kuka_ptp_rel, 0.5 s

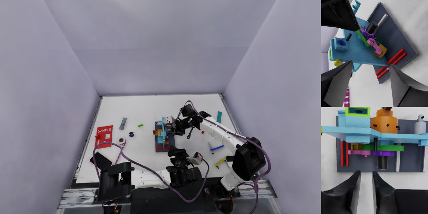R joints 29 98 77 -43 -35 -54, 306 -49 149, 4 69 -72, 100 1 7, 19. L joints -84 106 64 -8 -66 8, 200 -54 140, 94 -16 -30, -34 -52 -78, 60. Camera -55 41 878, 62 -2 -79, -4 -100 0

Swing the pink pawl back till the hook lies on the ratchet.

R: PTP_REL {A1 -0.75, A2 -0.74, A3 1.42, A4 -4.31, A5 -0.72, A6 -0.98}
R: GRIP(19.0)
L: PTP_REL {A1 0.90, A2 -2.49, A3 -1.31, A4 -5.46, A5 5.11, A6 -0.17}
L: GRIP(60.0)
